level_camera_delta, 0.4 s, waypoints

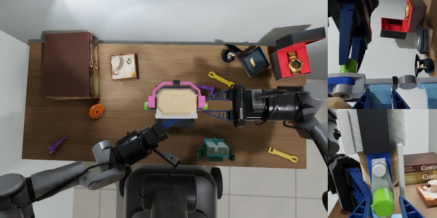R 102 659 52, -100 1 0, 0 8 100, 31. L 40 701 28, 86 0 51, 0 100 0, 22. Camera 858, -4 100 6, 100 4 0

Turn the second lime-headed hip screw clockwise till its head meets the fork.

R500500501588499501501 L500500500500500500485
